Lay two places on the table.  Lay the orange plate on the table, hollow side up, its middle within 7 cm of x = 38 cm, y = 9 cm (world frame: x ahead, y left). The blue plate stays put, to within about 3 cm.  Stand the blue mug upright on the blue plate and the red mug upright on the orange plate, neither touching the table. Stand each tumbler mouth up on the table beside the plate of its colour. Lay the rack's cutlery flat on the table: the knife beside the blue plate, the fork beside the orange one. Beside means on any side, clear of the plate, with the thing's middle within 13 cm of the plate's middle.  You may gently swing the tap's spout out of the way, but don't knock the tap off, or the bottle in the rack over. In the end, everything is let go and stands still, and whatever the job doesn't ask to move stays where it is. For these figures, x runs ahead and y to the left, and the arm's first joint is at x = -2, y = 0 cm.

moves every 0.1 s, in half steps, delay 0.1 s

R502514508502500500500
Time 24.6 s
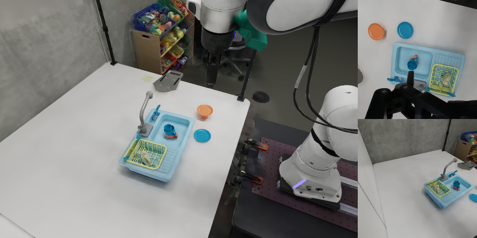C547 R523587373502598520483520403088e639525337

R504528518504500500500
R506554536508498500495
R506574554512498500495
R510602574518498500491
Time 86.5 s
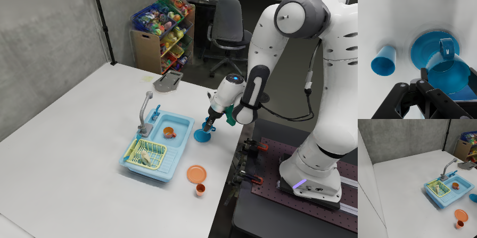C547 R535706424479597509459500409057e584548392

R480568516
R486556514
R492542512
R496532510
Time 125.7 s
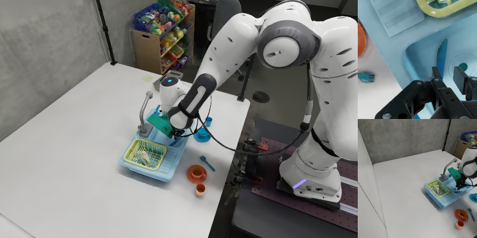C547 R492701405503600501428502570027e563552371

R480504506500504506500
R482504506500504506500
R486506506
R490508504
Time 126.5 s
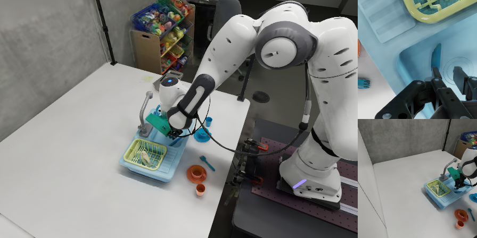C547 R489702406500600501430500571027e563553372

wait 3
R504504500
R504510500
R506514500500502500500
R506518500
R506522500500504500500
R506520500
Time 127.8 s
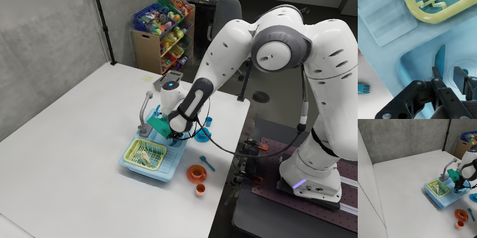C547 R490707405500600500431500573027e561556372

R502520502
R500518502
R500520502
R498520502
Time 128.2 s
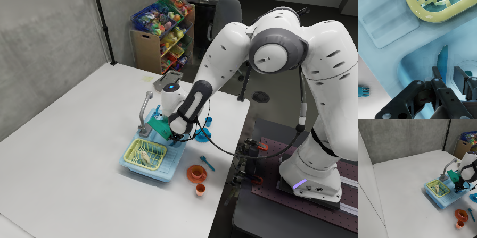C547 R491709405500600500432500573027e560557373

R498520502
R498520502
R498520502
R498520502
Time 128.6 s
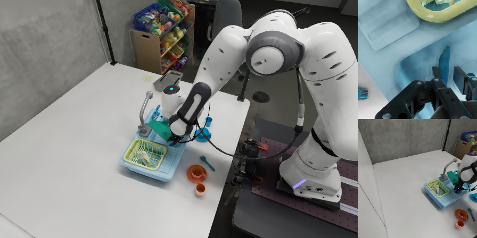C547 R491712405500600500432500573027e559559373

R498520502
R498520502
R498516502
R498514502
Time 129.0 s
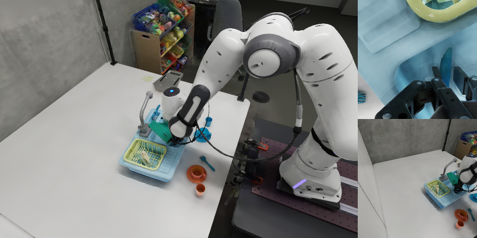C547 R491714405500600500432500573027e558561374

R496510502
R496510502
R498508502
R498510500
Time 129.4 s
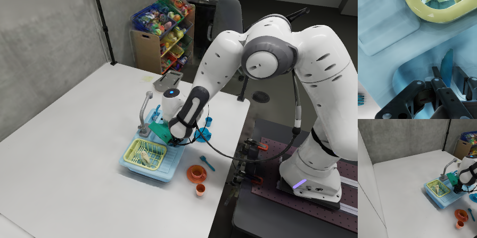C547 R491716405500600500432500573027e557562374

R498510500
R498512500
R498514500
R498516500
R498518500
R498520500
R500500500
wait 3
R500500500500500500474
R500500500500500500474
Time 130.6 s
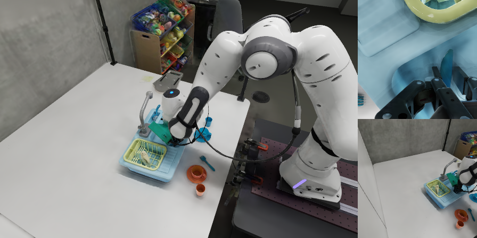C547 R491716405500600500432500573024e557562374

R500500500500500500477
R502500500500500500485
R502500500500500500485
R502500500500500500485
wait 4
R502482500
R502466500
R500452500
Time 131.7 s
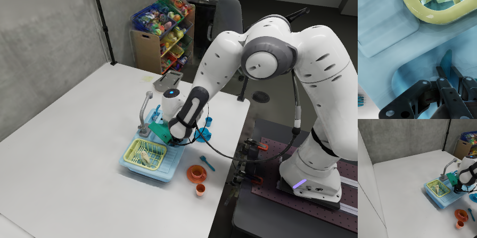C547 R490715405500600500432500574015e557561374

R502442500
R508450498
R516462494
R522474492
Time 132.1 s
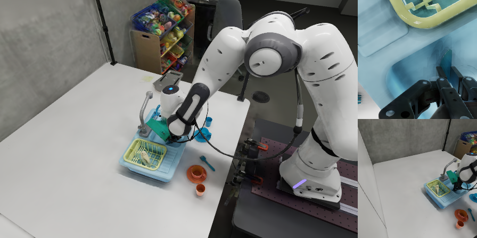C547 R488710406498600501432497574015e559559373

R522482492498500494490
R518486494
R512490498
R506494500
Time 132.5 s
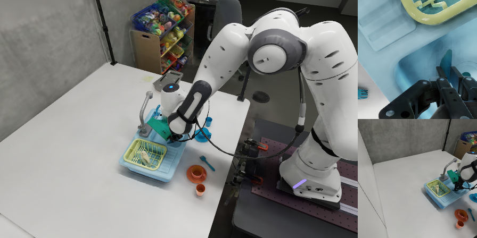C547 R490708405500600500432500574015e560557373

hold
hold
hold
hold
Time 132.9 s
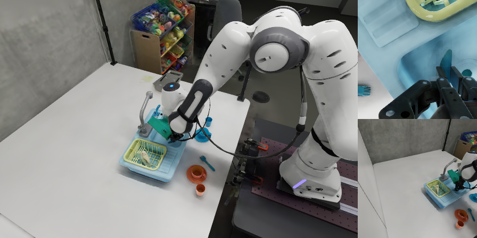C547 R491708405500600500432500574015e560556373

hold
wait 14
R496500502
R496500502
hold
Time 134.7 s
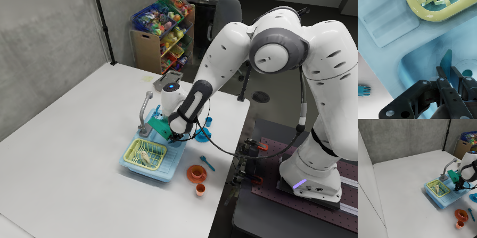C547 R491708405500600500432500573015e560556372

hold
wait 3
R500482500
R500464500
R504428500
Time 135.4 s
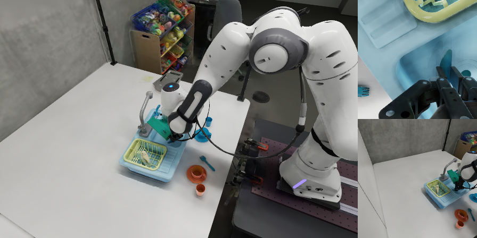C547 R490708406500600500432499573015e561555372

R508394498
R534366494500496498490
R560352490500492498490
R610360484500486498490
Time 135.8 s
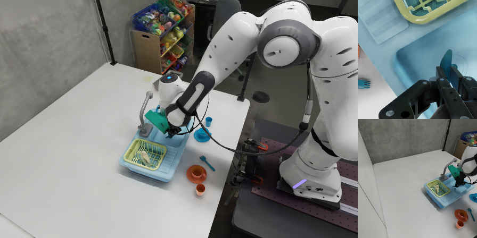C547 R489694407499600500432499574015e567548370

R650372480500482498490
R686414478500480498490
R706450478500478498490
R704508478500480498490
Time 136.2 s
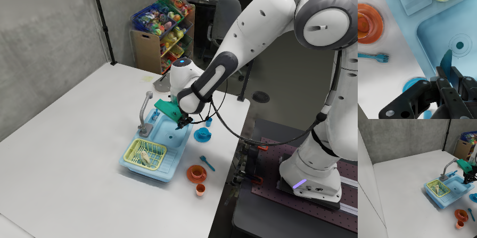C547 R507680406501600499428501569015e580536366

R690552480502482502490
R662598480502486502490
R636628482502490502490
R600636486500492502490
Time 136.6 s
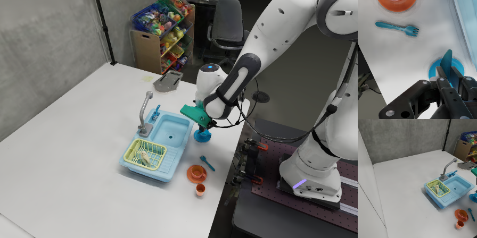C547 R532691405501600500424501565015e585534368

R570638488500494502490
R544626492500494502490
R526614492
R512600494
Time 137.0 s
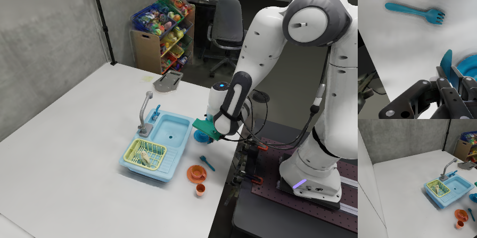C547 R542710403502600500423501564015e576543376

R500590498
R496572500
R494558502
R494542500
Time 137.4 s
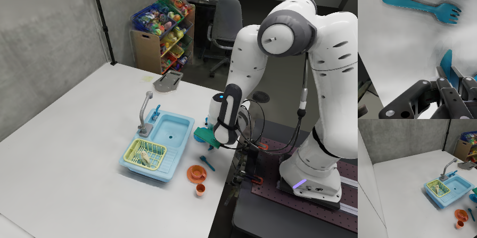C547 R543721403502600500423502564015e568553382

R494532500500496506490
R494518498500496506490
R496510498
R496502498
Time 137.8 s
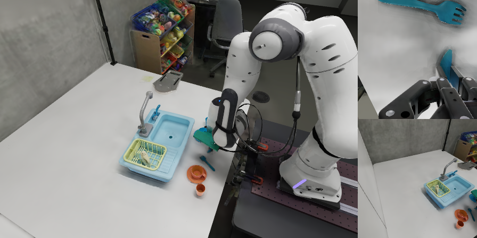C547 R543726404502600500423501564015e566557384

R496500498
R496498496
R498498496
R500498496
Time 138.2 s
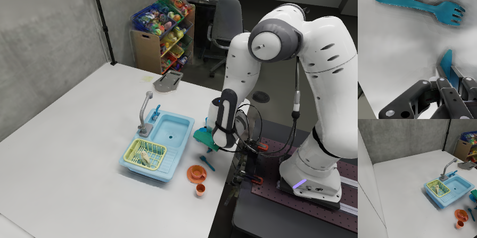C547 R542726404501600500422500563015e566558385

R504498496
R506498496500500500515
R506498496500500500515
R504498496500500500515
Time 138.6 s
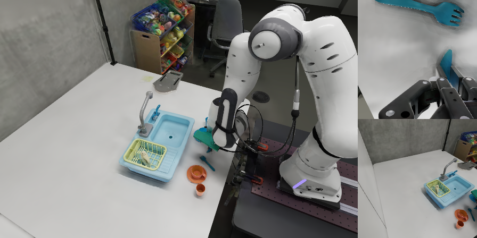C547 R542726404500600500422500563023e567558386

R502498496500500500507
hold
hold
hold
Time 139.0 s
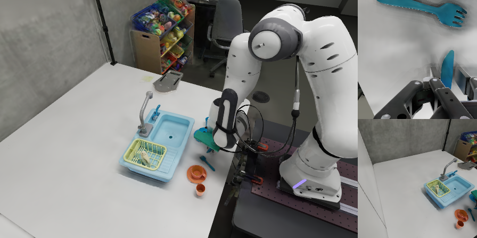C547 R542726403500600500422500563030e567557386

hold
R500484500
R500470500
R500440500
R500414500
R504384498
R506362494
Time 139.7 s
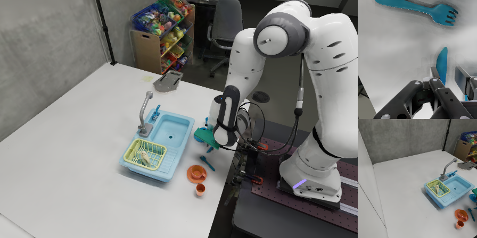C547 R541718404498600501422498563030e571551382

R510350492
R512344490
R514358488
R514374486
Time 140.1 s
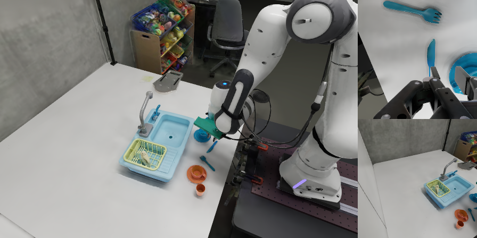C547 R540699405498600501422498562030e583537373

R514404486
R514428488
R514456488
R512476490498502494500
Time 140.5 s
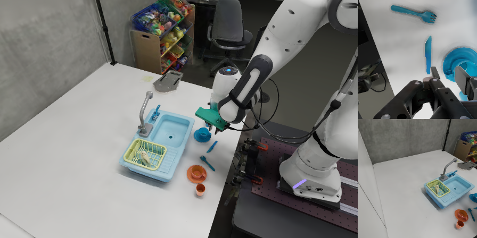C547 R541687404497600501421498562030e594529365

R510488492498502494500
R508492494498502494500
R506494494500502494500
R506492496
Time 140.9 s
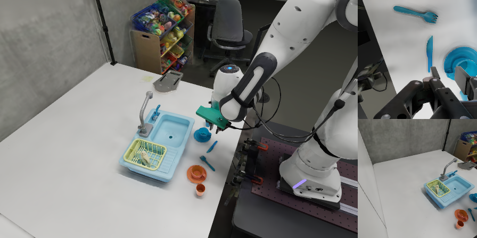C547 R542686404499600500421499562030e596528364

R502492496
R500492498
R500496500
hold
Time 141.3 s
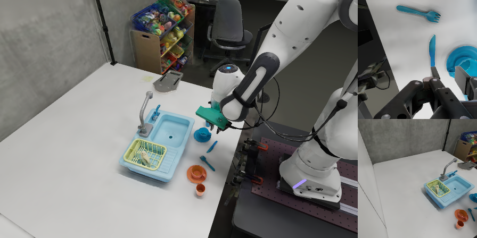C547 R542685403500600500422500563030e596528363

hold
hold
hold
hold
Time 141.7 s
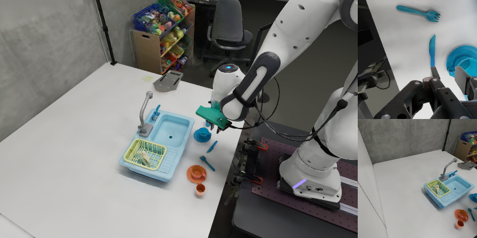C547 R542685403500600500422500563030e597528363

hold
hold
hold
hold
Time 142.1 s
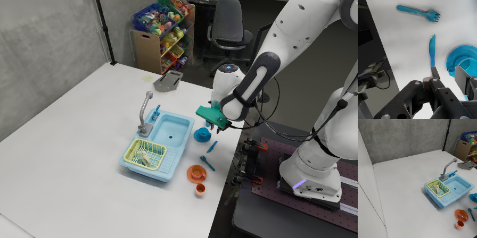C547 R542685403500600500422500563030e597528363

hold
hold
hold
hold
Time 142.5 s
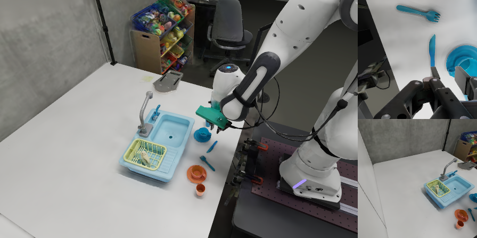C547 R542685403500600500422500563030e597528363

done
